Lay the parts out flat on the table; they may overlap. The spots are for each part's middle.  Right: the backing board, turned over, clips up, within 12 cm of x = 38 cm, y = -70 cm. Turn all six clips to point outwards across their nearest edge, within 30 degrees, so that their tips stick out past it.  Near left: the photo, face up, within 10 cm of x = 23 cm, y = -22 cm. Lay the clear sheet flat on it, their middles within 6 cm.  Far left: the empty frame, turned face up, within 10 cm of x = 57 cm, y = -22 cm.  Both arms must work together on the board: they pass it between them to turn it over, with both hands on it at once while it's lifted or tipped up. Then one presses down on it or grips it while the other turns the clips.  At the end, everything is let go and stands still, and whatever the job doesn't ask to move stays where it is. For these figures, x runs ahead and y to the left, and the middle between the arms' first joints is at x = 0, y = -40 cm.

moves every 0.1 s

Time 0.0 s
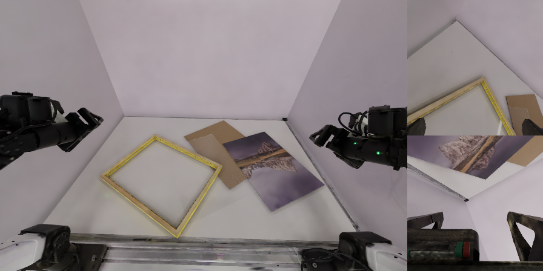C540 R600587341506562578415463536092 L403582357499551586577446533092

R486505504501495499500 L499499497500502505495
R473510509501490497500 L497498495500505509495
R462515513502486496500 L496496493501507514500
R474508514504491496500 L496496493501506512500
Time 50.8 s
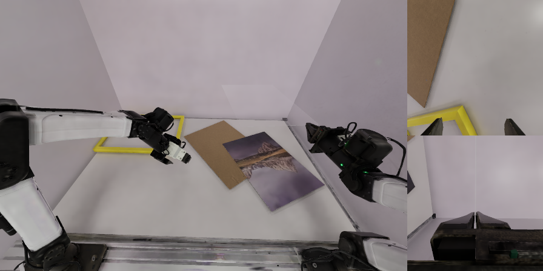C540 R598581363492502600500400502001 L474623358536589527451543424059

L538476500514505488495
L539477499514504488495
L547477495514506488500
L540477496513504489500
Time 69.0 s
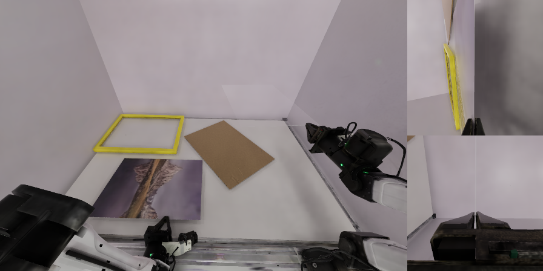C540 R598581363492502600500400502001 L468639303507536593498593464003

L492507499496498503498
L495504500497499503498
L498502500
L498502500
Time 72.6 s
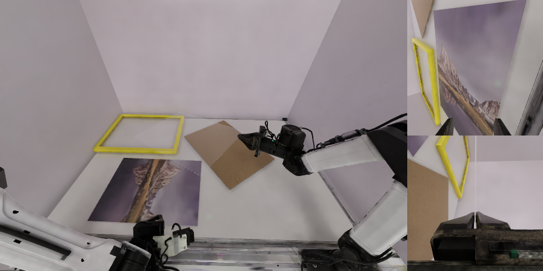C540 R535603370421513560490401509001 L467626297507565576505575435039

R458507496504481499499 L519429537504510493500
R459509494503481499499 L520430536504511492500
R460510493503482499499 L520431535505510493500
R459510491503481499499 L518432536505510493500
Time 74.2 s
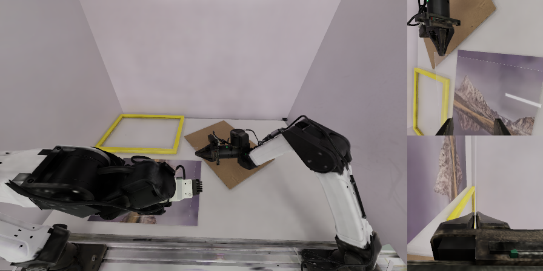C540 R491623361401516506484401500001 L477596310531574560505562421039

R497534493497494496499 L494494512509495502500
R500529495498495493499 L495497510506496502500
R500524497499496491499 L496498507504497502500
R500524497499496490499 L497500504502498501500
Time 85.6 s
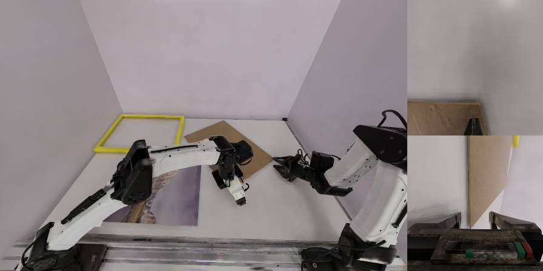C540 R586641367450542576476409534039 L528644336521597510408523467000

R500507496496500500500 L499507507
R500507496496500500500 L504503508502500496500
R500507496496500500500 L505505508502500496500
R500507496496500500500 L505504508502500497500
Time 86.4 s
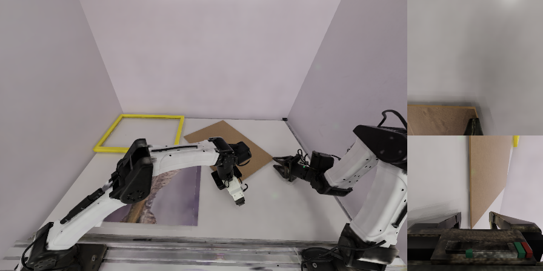C540 R586641367450542576476409534039 L528645337522597510409525467000

R500507496496500500500 L505517506
R500507496496500500500 L505518506
R500507496496500500500 L504518505
R500507496496500500500 L504518505
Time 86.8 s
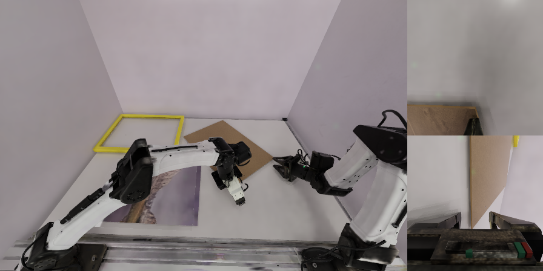C540 R586641367450542576476409534039 L529645337523597511409525467000

R500507495496500500500 L503518505
R500507495496500500500 L503518505
R500507496496500500500 L502518505
R500507496496500500500 L501517504
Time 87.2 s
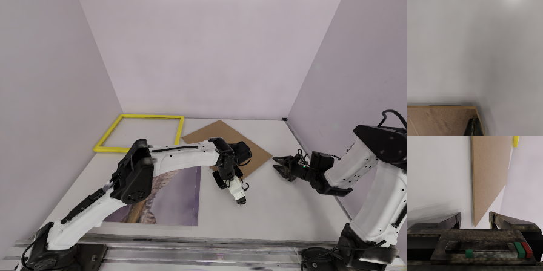C540 R586641367450542576476409534039 L530646338525596512410527467000

R500507496496500500500 L499517503
R500507495496500500500 L497517501
R500507496496500500500 L495515500499500503500
R500507496496500500500 L495514500499500503500
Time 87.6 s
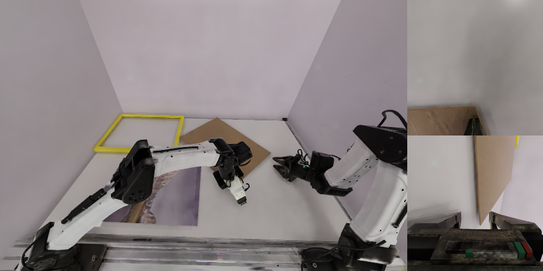C540 R586641367450542576476409534039 L531646338526596512410528467000

R500507496496500500500 L495514500499500503500
R500507496496500500500 L494515500499500503500
R500507496496500500500 L494514500499500503500
R500507496496500500500 L494515500499500503500
R500507496496500500500 L494515499499500504500
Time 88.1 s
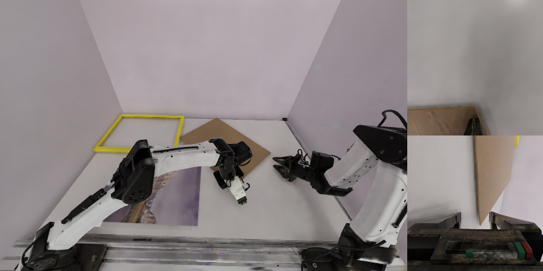C540 R586641367450542576476409534039 L531646338526596512410529468000

R500507496496500500500 L493515499498500504500
R500507496496500500500 L493515499498500504500
R500507496496500500500 L493515499498500504500
R498506501496498500500 L493515499498500504500
R496506507496496500500 L493515499498500504500
R495506512496495500500 L492515499498500504500
R493506516497494500500 L492515498498500504500
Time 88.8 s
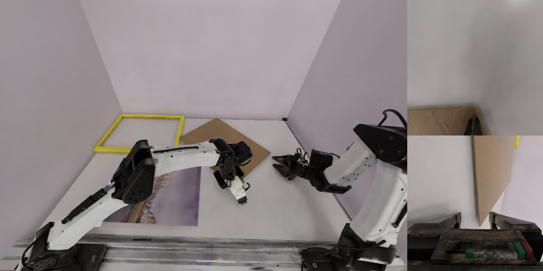C540 R586641369448542575476409534039 L532646338527596512410529468000

R493505517497493499500 L492515498498500504500
R492505517497493499500 L492515498498500504500
R491505517497493499500 L492515498498500504500
R490505517498493499500 L492515498498500504500
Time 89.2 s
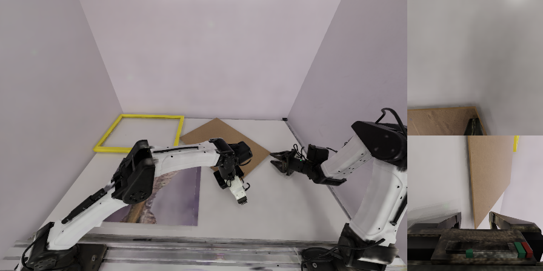C540 R585641374444542571475409534039 L532646338527596512410529468000

R489505516498494498500 L492515498498500504500
R488505514498496498500 L492515498498500504500
R486505513498497498500 L492515498498500504500
R485505513 L492515498498500504500
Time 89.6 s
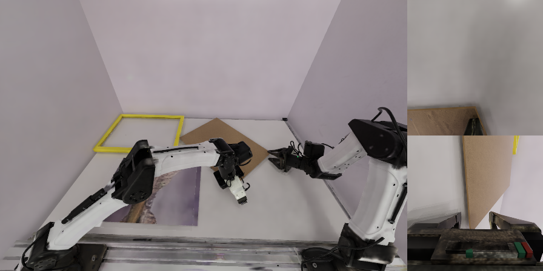C540 R583641378442542569473409533039 L532646338527596512410529468000

R484505514 L492515498498500504500
R484505514 L492515498498500504500
R488505510 L492515498498500504500
R491505506 L492515498498500504500
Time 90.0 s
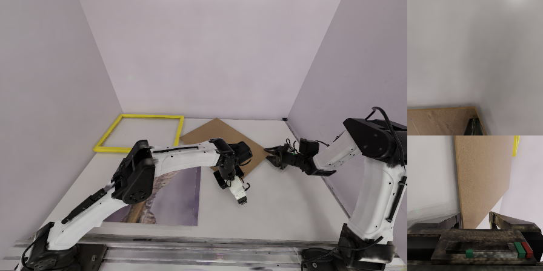C540 R580641381441543569472410532039 L532646338527596512410529468000

R494504504499501500481 L492515498498499504500
R494502504500501501481 L492515498498499504500
R493498505502500501468 L489504497498500504500
R492491506504499502479 L486493495498500504500
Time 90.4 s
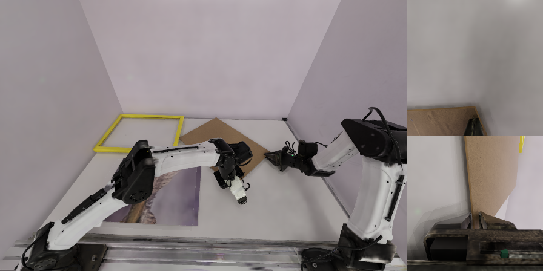C540 R581644381443546568473411537009 L532646339527595513410530468000

R491487507506498502491 L482482493498499504500
R490486507505498503493 L479473491498499503500
R490486507504499503493 L474462486500496498500
R491486507504499503493 L469451480501494493500
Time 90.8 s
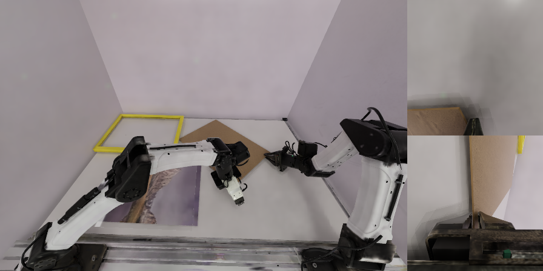C540 R581645381443545568472411536007 L525646336523597511409525467000

R491486507504499503493 L475444481503493489500
R491486507504499503494 L491427488507491478500
R492486507505499502494 L500421491509490472500
R494487507505499502494 L500428492509491473500
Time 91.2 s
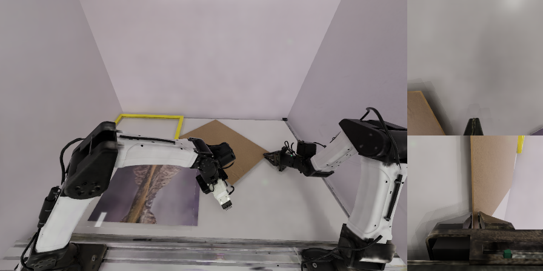C540 R579645381443545568473411537007 L513639330528595513413531461000

R496487506505498501494 L502430499510490471514
R497488506505498501494 L503435505510488468507
R498488506505498500494 L498445513510487467509
R498488506505498500494 L498448520510486466500
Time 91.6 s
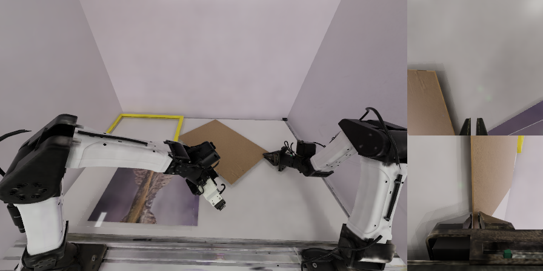C540 R579644381443545568474411537007 L508632329543588520424547456008

R497474506505498500494 L501447529512486464509
R497460506505498499494 L501447533512486462506
R497447506504498498494 L502446532512486462510
R497438506504498498494 L503444531512487461506
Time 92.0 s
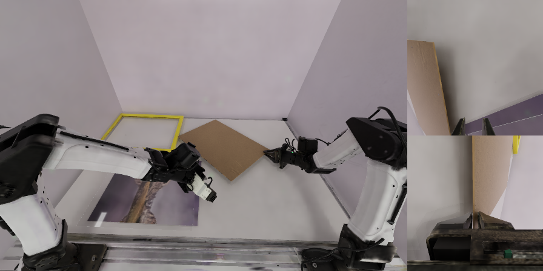C540 R579640381442545568474411537006 L502632335555578531440562450017

R498438506503498497494 L504441530513488460510
R499444504501499497495 L502439529513488460506
R499449501500499497496 L501438529513488460510
R501452499499499496496 L500436529514488459506
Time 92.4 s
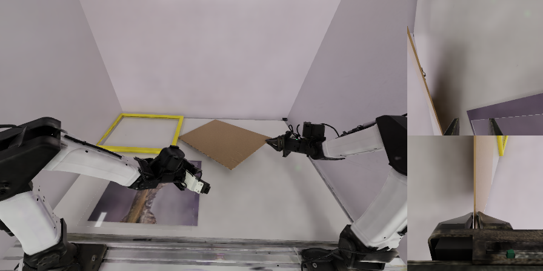C540 R577620384441544568472410534004 L497631343567559545465578448030

R503452498499500496496 L499435529514489459510
R504451499499501495497 L497437528514489459507
R504450499499501495497 L496442528514489460510
R505449499499501495497 L493448526513489462506
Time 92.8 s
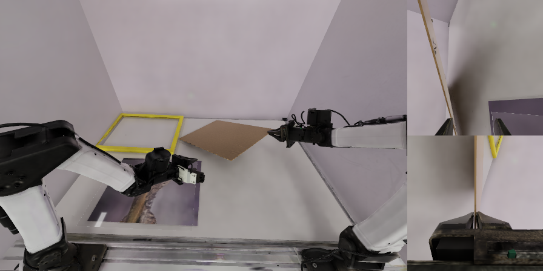C540 R576607384441546566470411535003 L493626351573537557494588452041

R506463498500501496497 L497450518511492469500
R507477497500501496498 L497449518511492470507
R507489496500502496498 L496450519512492471507
R507493497501502497498 L497464520510492474500
